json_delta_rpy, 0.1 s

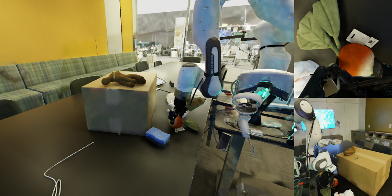R 392 171 43, 13 -5 -99, 30 95 -1, 71. Camera 185 887 483, 46 -81 -37, -87 -50 0

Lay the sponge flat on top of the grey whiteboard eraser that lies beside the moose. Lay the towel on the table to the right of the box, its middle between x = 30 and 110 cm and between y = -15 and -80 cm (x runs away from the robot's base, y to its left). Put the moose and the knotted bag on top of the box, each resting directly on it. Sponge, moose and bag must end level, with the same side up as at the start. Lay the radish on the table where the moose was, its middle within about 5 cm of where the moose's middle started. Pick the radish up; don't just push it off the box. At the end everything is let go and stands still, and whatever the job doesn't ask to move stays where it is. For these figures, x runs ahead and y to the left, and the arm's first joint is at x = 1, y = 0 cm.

{"arm": {"position": {"x": -0.1, "y": 0.0, "z": 0.4}, "rotation": {"roll": -0.2, "pitch": 0.0, "yaw": -0.1}, "grip": 1.00}}
